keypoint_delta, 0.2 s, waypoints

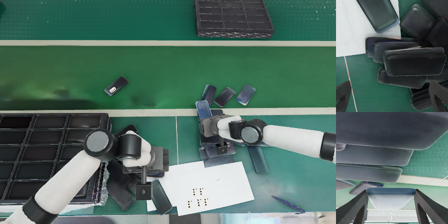R 181 689 299, -13 84 52, -97 0 -24, 53. L -56 615 114, 0 100 -3, -100 0 -2, 89. Camera 754, 2 89 45, 100 -2 0

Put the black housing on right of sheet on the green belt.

R477502519504501491523500510 L500500500504500500495500500
